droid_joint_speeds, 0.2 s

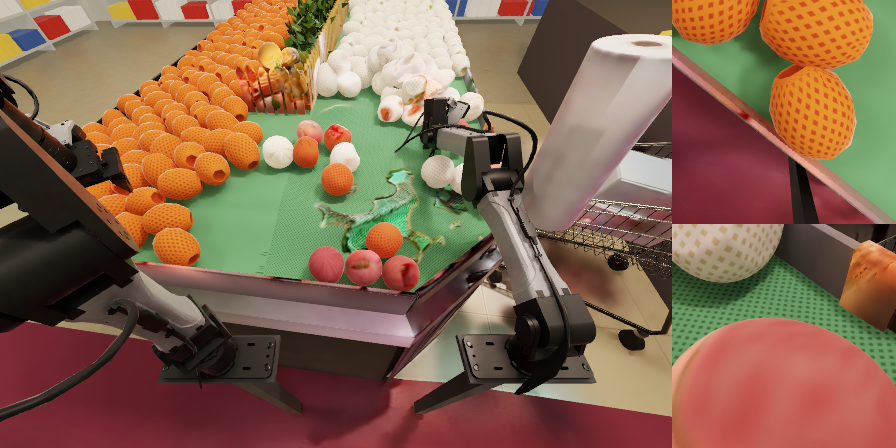R joints 5 170 145 -5 46 21, 699 -338 -15, 65 -67 -36, -71 -71 3, 93. L joints 45 81 86 -78 5 15, 211 470 193, 25 14 -96, 50 -87 1, 94. Camera -121 36 511, 63 4 -78, 1 -100 -4

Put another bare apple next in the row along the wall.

[0.00, 0.00, 0.00, 0.00, 0.00, 0.00, 0.00, 0.00, 0.00, 0.00, 0.00, 0.00, 0.00, 0.00]
